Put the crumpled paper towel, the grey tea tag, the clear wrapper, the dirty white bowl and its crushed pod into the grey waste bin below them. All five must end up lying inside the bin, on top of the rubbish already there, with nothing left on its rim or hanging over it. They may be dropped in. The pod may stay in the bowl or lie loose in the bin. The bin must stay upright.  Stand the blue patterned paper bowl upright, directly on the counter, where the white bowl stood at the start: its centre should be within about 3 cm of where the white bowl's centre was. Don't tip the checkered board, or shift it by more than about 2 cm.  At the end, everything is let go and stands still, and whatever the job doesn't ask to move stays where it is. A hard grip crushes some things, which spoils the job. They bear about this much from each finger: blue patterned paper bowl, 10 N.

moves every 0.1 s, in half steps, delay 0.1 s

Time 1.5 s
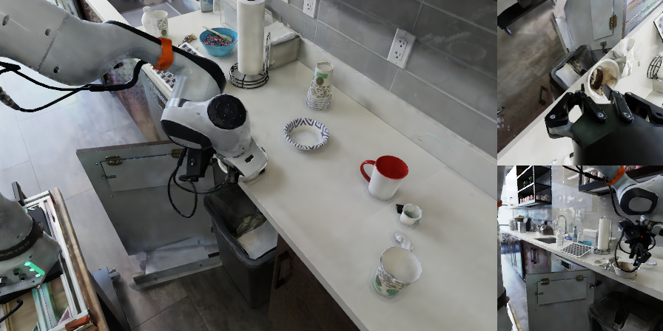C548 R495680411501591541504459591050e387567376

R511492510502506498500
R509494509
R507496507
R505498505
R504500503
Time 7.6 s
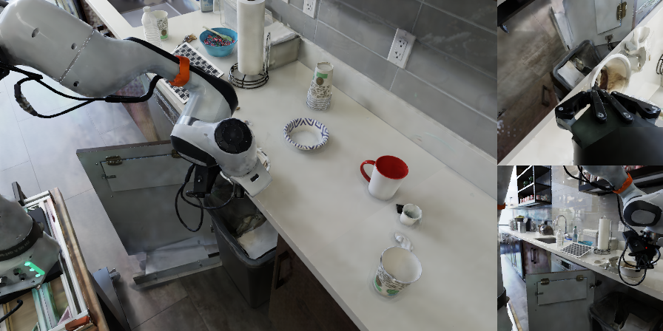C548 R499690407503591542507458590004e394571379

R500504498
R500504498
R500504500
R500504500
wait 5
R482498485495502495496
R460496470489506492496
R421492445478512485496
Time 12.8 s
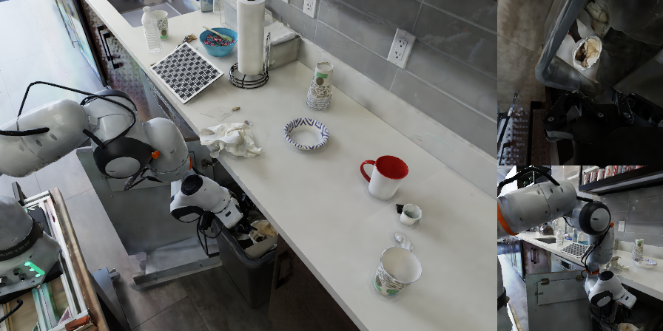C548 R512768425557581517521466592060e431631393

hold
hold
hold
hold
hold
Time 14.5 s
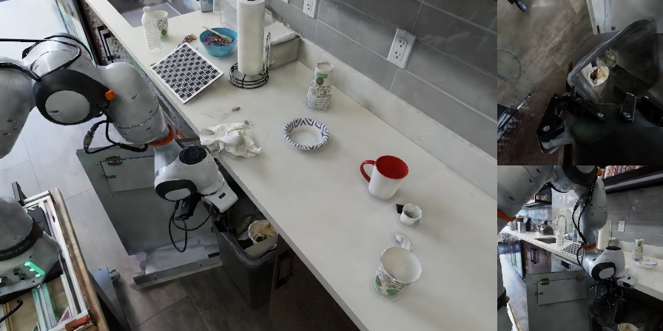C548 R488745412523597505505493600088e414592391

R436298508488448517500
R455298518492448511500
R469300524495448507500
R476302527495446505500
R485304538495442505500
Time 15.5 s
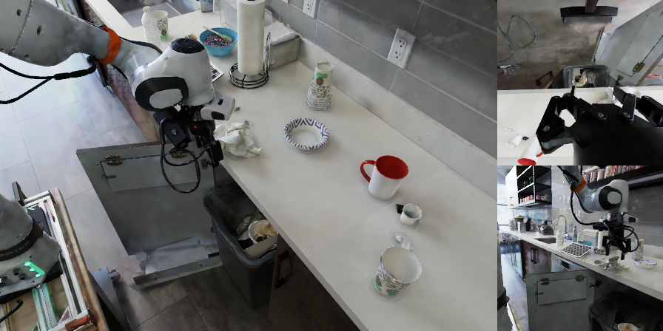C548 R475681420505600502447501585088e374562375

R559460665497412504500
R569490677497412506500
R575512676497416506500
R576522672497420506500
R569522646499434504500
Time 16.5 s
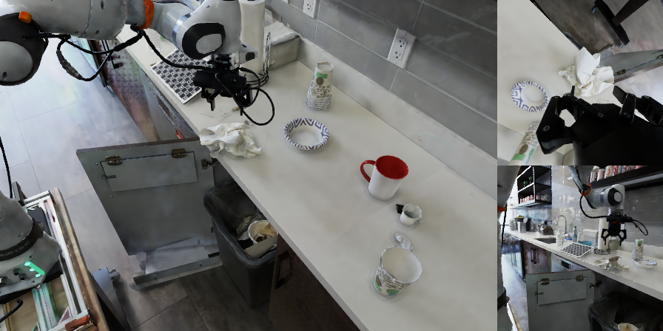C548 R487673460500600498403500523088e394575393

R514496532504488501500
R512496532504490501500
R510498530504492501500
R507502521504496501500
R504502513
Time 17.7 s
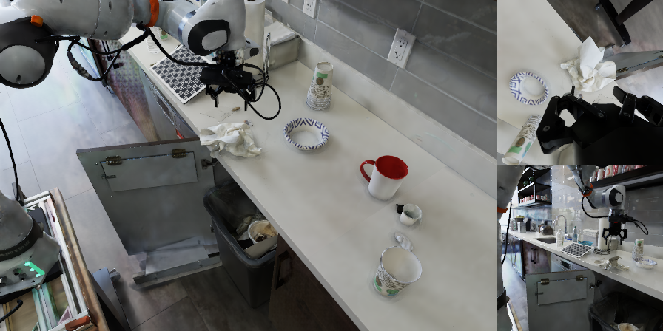C548 R490673464500600499402500518088e397577395

R494498499
R494498497
R496498497
R496498497
R496498497
R496498497
R496498497
R497498496
R496500497
hold
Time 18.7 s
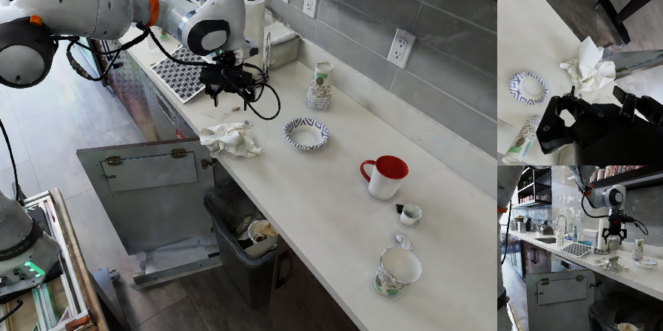C548 R489672464500600500402500518088e396577394

hold
hold
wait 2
R506524499
R509546495500504500500
R513574492500506498500
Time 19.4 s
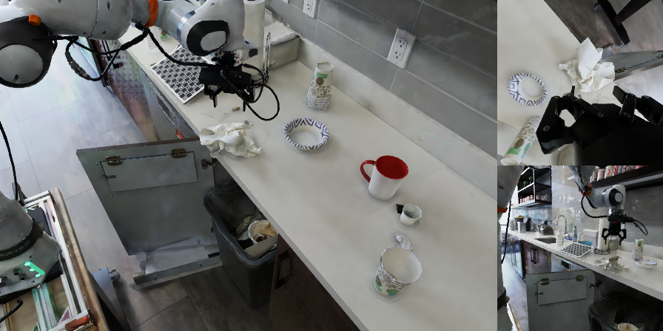C548 R489673464499600500402499518088e396577394

R519596492500508498500
R523598497503510496500
R522602501501510496500
R520602505501508496500
R517592508501506496500
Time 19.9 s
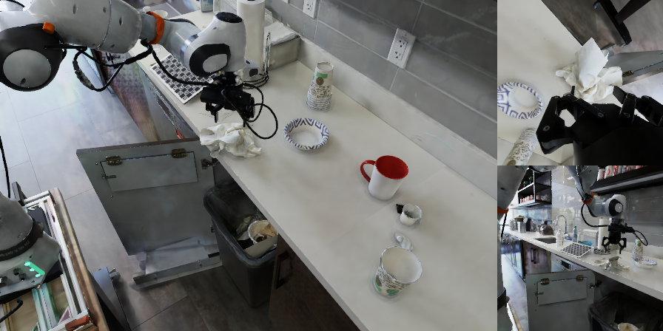C548 R489686461498600500402499520088e399579395

R517586508501506496500
R519560509501506496500
R519536509501506496500
R519518509501504496460
R519510509501504496460
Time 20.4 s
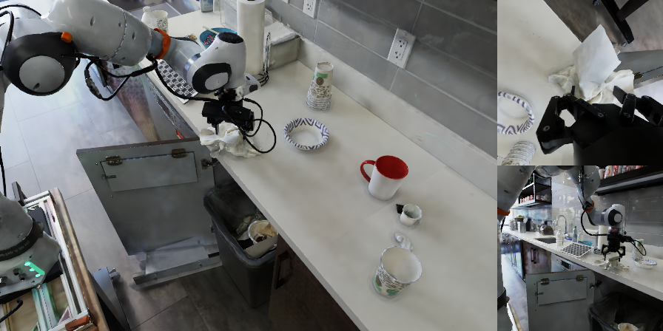C548 R489699461498600500402498521087e402583397

R519508509501504496460
R519508509501504496460
R517508508501504496460
R515508506500504498460
R512508504498502498460
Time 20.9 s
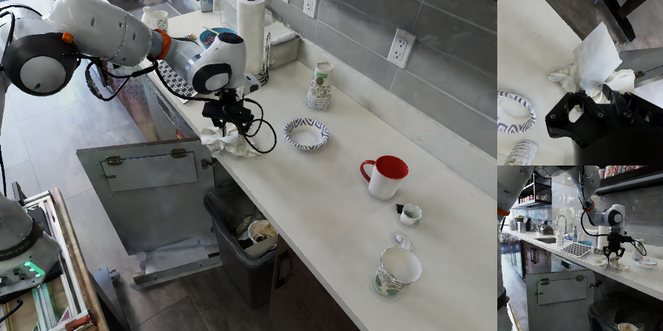C548 R490699462499600501403499522043e403583397

R508508503498500498461
R506512501498500500470
R504512499498500500472
R504510499498500500472
R504510499498500500472
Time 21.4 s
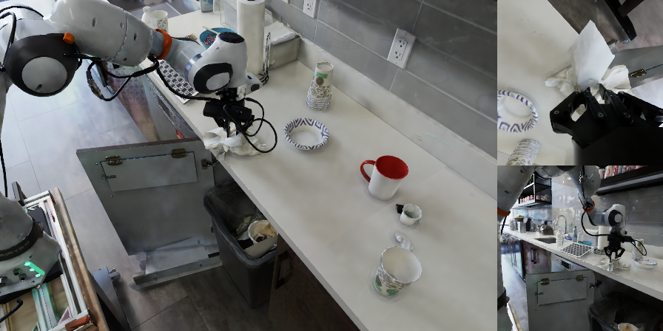C548 R491699462499600501403499523028e403583397

R502510498
R502510498
R502510498
R502510498
R502510498
R502510498
R499488496
R495466493
R489432488
R482400483
R473390478496498501476
R469392478496498501480
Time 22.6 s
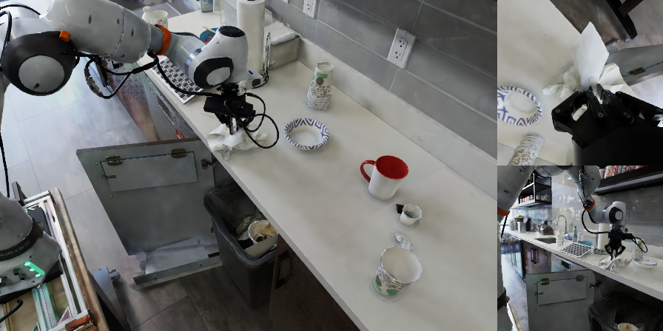C548 R492693463501600502403500524016e402582397

R469422478496498501486
R470452480496498503491
R472476482496498503491
R472488482496498503491
R474488482
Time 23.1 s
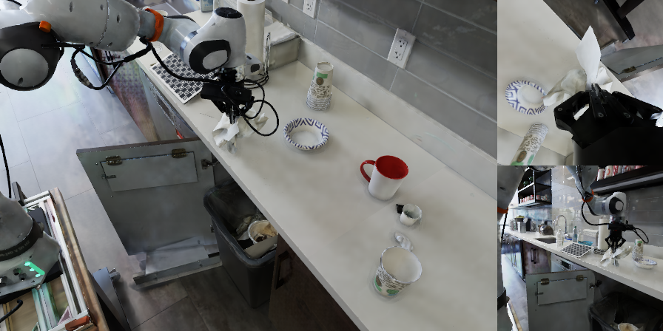C548 R491683462501600502403501523009e398578394

R474488482
R478486485
R482486487
R487488492
R492494497
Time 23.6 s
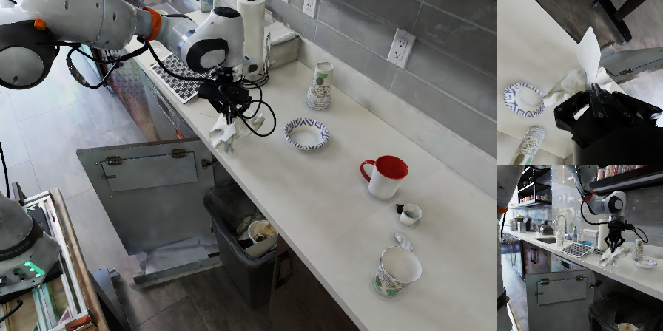C548 R489682460500600500403500523008e397577394

hold
R502504502
R504504503
R506504503
R506504503
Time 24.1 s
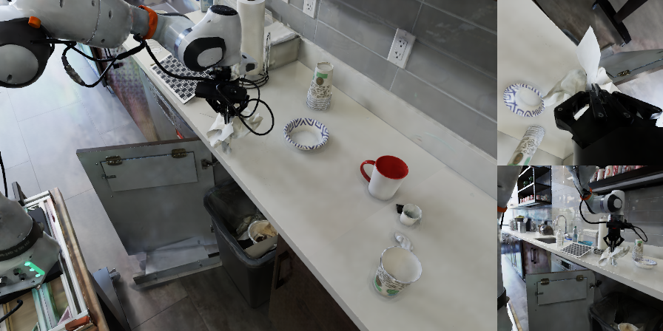C548 R487681460500600500403500523008e396576393

R506502503
R506502503
R506502503
R506502503
R505502505
R506502503
R506502503
R506502503
R505502505
R506502503
R506502503
R504500503
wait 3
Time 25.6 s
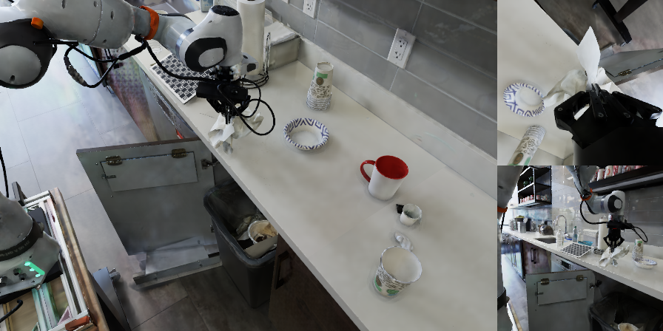C548 R488681460500600500403500523008e396576393

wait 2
R480496485500512500492
R462490469500522500492
R427480442500542500492
R394468417502556500492
R363458393502570500492
R343452380502578498492
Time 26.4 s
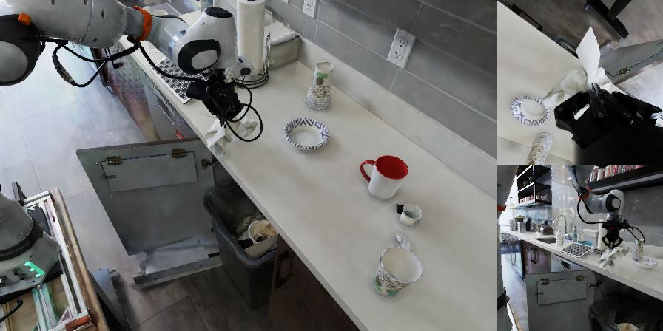C548 R484681457500600499407500536008e393574391

R337474379504582499492
R340500386506584497492
R362556403511584495492
R384604420513582494492
R419646445515572494493
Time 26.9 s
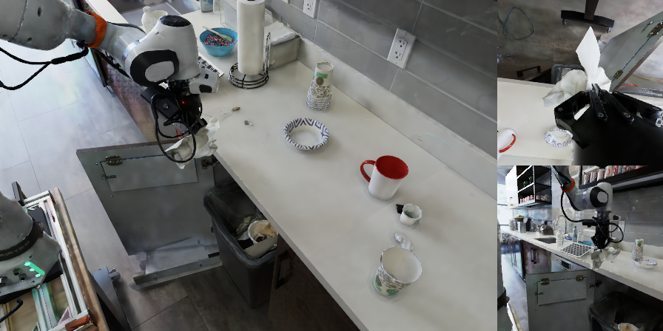C548 R461680438502600499437502578007e373562378

R445670462513564494493
R467680475513558494493
R484686486513554496493
R495692493511552495493
R504694497511552495493
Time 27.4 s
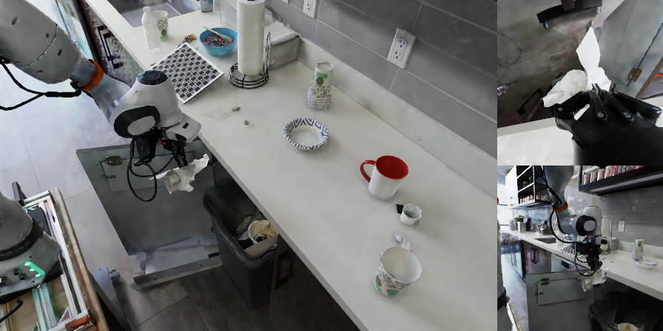C548 R453710433509599505468498595007e380566382

R522692505513550492493
R538690515515548490493
R566678535520544487493
R590670550524544485493
R614650568528538484493
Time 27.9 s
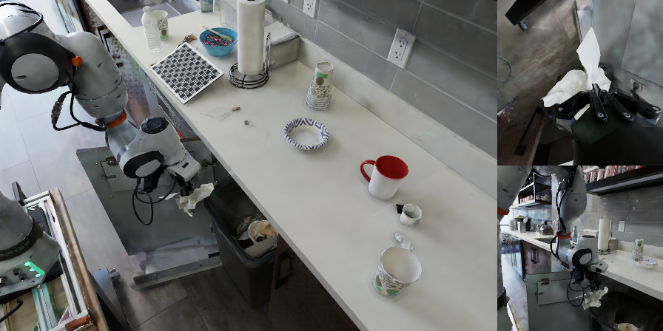C548 R457742436518598513493488599007e403584397

R631636578533536482493
R644620584535532480493
R654608585535530478493
R648598582535528478493
R639592579533526480493
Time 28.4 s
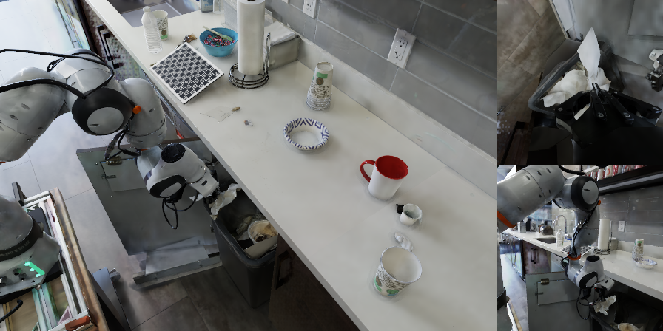C548 R479762450533590527507469595007e421613402

R614578566528522484493
R594564553522518487493
R562544533515512492493
R538526519509508495493e509554491
R519512507506506499540
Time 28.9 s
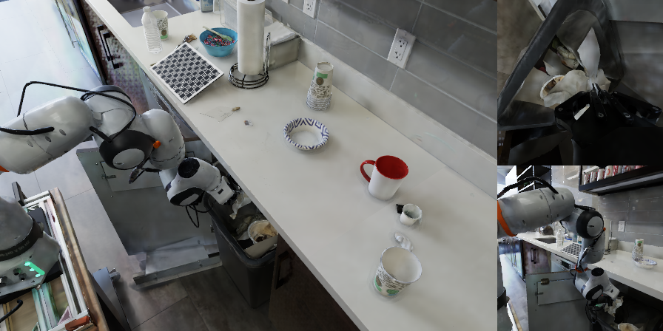C548 R496774461544582536512455588007e427635402

R510504499502504498540
R507502493500502500540
R503504490498502500540
R501504492498502500540
R499504496498502500540
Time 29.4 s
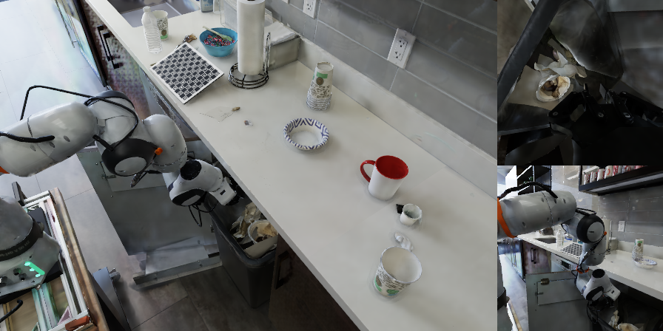C548 R498774462545581537513453587035e428638401

R498504498500500500540
R498502500500500500536
R500500500500500500527
R500500500500500500518
R500498500500500500510
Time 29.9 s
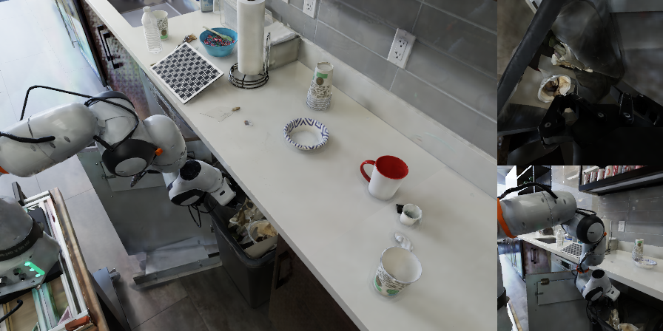C548 R498775461545581536514453587079e428638401

hold
hold
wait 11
R480488487497498506468
R461476475493498509468
R424452449487496518471
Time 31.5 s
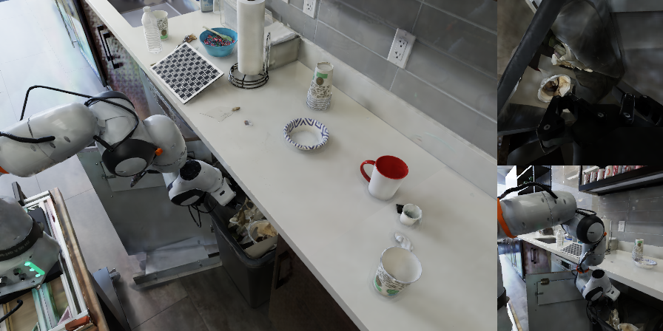C548 R498775461545581536514453587085e428638401

R394430429482494526480
R367408408477494533489
R349396393473492539500
R340382386470492540500
R336372381470490540500
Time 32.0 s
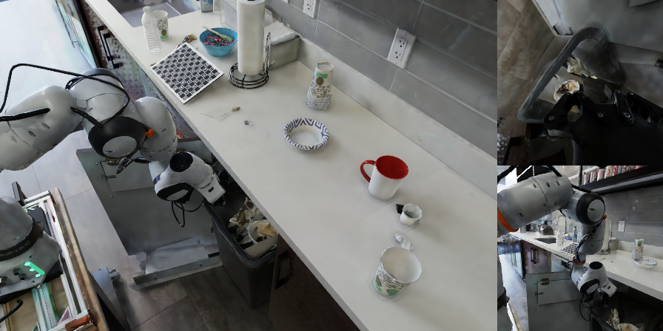C548 R484767454535588532516461591056e427622399

R348354387469490536500
R359338392469488534500
R387318410470488528500
R409302427473486523500
R440290452476486515500
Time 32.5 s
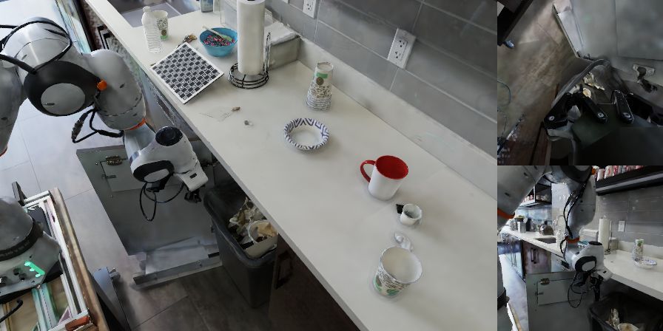C548 R461743437512598517515481597056e409587392

R460286470479486509500
R490294499481484506500
R513306520483484504500
R549344555486484502500
R581380586486484502500
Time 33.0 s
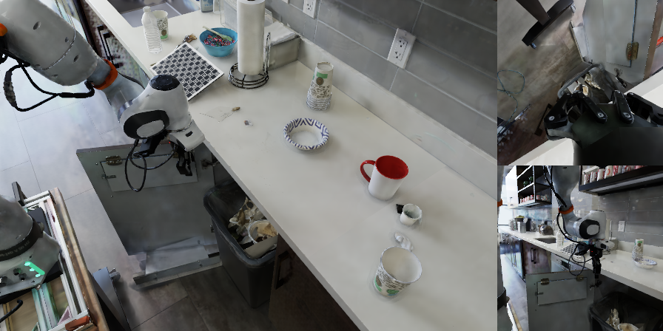C548 R458707438505600508504491600056e384567384

R606434611488486502500
R622476627490488503500
R633512639492490503500
R640532644491492505500
R644538648491492505500e626630614
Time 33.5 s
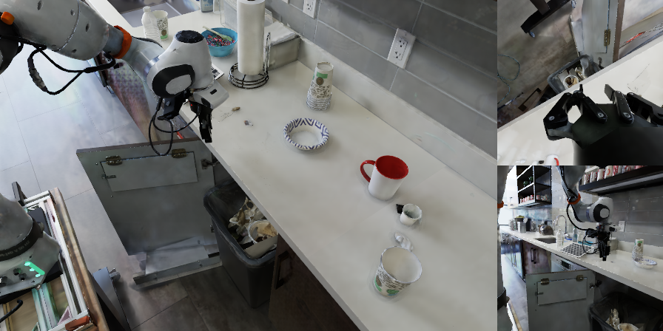C548 R474692458505600507493494600056e388571389

R647534651492492503500e620648617
R642530644492492501500
R635526637492490501500
R616522610492492499500
R601520586492492499500
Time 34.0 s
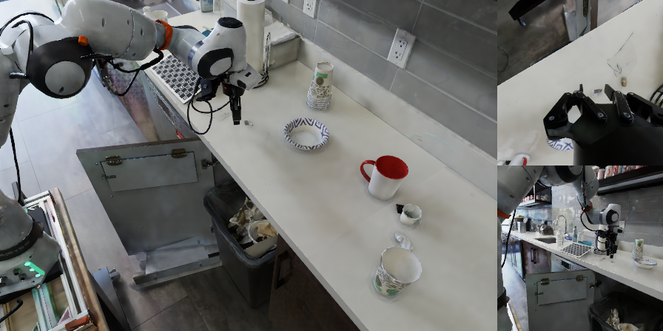C548 R494696484502600506487494599056e406591404

R574516552490496497500
R551510527490498497500
R533506508491498495500
R520500499491498495500
R515498494490500497500
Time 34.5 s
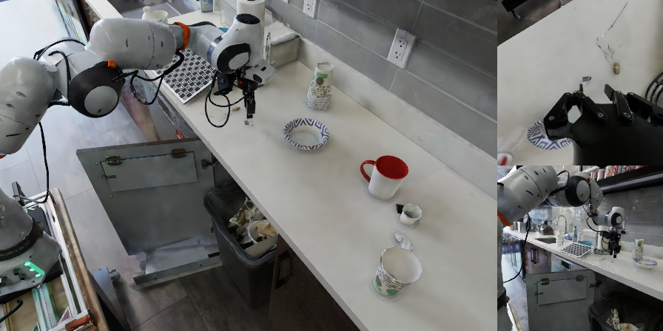C548 R503698493501600507485494599056e413607412

R512498489490500497500
R509500493492500497500
R507502495
R502504498
hold
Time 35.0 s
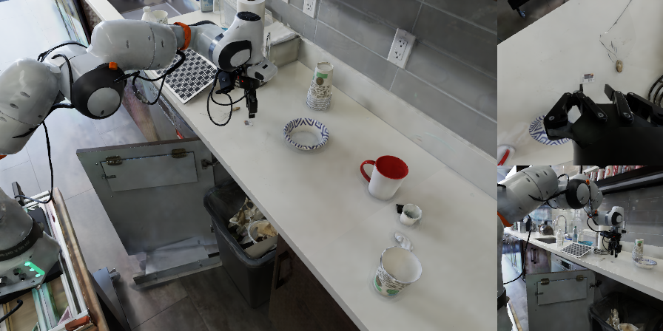C548 R505698493503600503483498599056e413610413

hold
hold
hold
hold
hold
